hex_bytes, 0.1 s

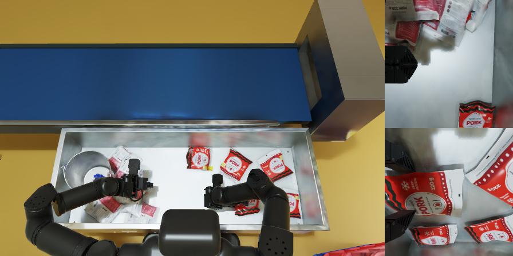R 248 1474 241, 67 74 -3, 74 -67 -2, 74. L -232 1368 320, 18 97 17, 98 -17 -7, 0. Camera 1510, -1 90 43, 100 1 0

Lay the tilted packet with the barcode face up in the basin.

8067F676B8718058044EB800800800800800800FFF
